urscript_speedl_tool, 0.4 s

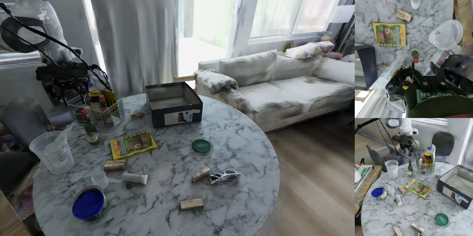R -409 338 606, -1 100 4, -90 1 -44, 55. Camera 561, 0 56 83, 100 0 0

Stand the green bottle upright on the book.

speedl(in_tool([-0.007, -0.009, -0.001, 0.00, 0.02, 0.01]), a=5)
rq_move(95)
